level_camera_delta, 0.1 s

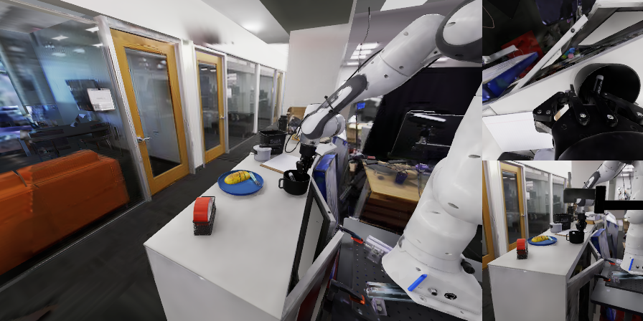R 318 412 766, -3 100 -3, -76 -4 -64, 26. Camera 482, 0 40 92, 100 0 0

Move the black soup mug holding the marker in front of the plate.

R501497499500500500499
